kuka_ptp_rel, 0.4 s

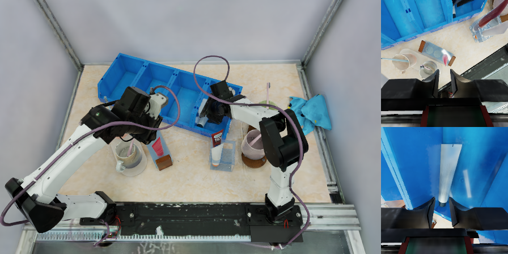R joints 27 110 73 -19 -2 51, 399 -69 56, 47 29 -83, -29 -84 -46, 40. L joints -38 72 77 -61 -1 -1, 227 129 232, 45 -33 -83, -60 -80 0, 30. Camera -159 -26 964, 49 2 -87, 0 -100 -3

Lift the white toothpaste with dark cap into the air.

R: PTP_REL {A1 -0.16, A2 1.26, A3 -1.78, A4 3.14, A5 -0.24, A6 -0.22}
R: GRIP(38.9)
L: PTP_REL {A1 -0.02, A2 0.06, A3 0.09, A4 -0.18, A5 -0.22, A6 0.21}
L: GRIP(31.3)
